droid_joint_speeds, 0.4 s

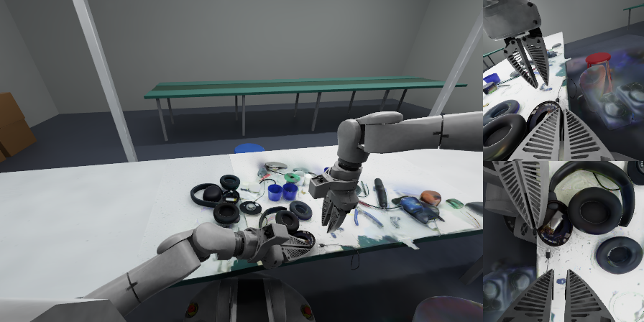R joints 10 -62 -110 -113 9 -39 69, 218 -256 58, 0 0 -100, 98 19 0, 23. L joints 78 36 44 -117 -2 20 -32, 150 -166 33, 27 -85 -44, -95 -16 -27, 4. Base. Camera -237 26 578, 86 1 -51, 2 -100 0

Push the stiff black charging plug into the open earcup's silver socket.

[0.11, 0.00, -0.20, -0.22, 0.14, -0.21, -0.20, 0.81, 0.00, 0.00, 0.00, 0.00, 0.00, 0.00, 0.00, 1.00, 0.000, 0.000, 0.000]
